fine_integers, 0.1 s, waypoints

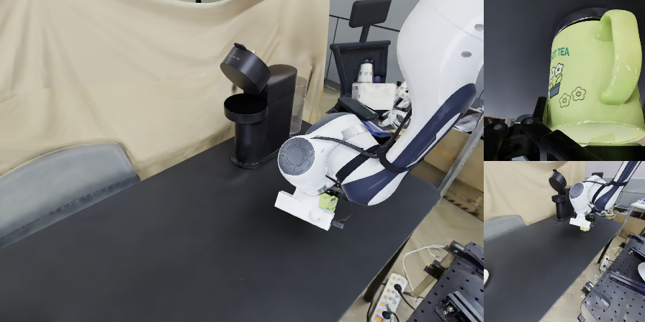R 490 -141 88, 17 -63 -76, 96 29 -3, 84. Camera 175 404 663, 61 -48 -63, -62 -78 0
48997,-14065,8797,14945,20385,-5865,8440

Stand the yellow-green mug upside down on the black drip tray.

47864,-12419,10485,14922,20448,-5822,8440
